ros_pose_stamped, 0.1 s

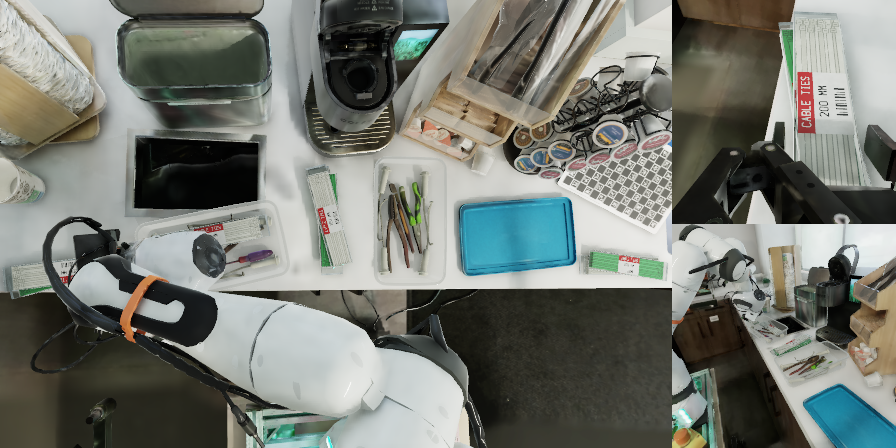R 412 556 29, -8 76 -65, 99 11 0, 62. Camera 447 205 891, 6 -16 -98, -2 -99 16
pose: {position: {x: 0.4118, y: 0.5556, z: 0.0294}, orientation: {x: -0.605, y: -0.676, z: -0.281, w: 0.312}}
gripper: {position: 0.0622}

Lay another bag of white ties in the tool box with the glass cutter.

pose: {position: {x: 0.4113, y: 0.5570, z: 0.0322}, orientation: {x: -0.605, y: -0.675, z: -0.282, w: 0.314}}
gripper: {position: 0.0225}
